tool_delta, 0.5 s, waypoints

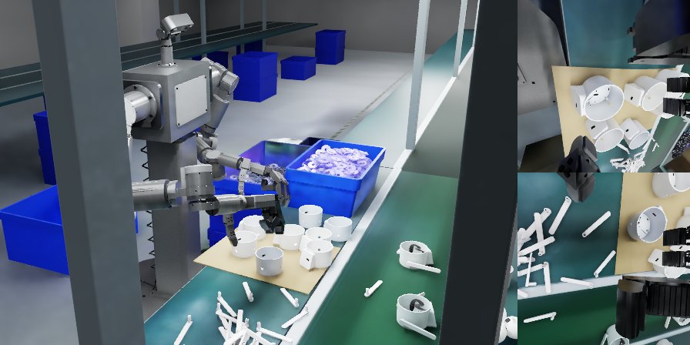R -13 702 1401, -1 100 -8, -90 -5 -44, 112, tips -59 -33 151, -96 -160 147, -72 -180 144, -6 -90 64. L 1 753 1795, -30 77 -57, 95 23 -20, 112, tips -60 54 144, -87 179 129, -66 206 125, -11 105 33. Camera 887, 0 34 94, 100 0 0

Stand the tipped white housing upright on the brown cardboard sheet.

R496498502500500500503t500500500i500500500m500500500r500500500 L495515450501499499503t500500500i500500500m500500500r500500500
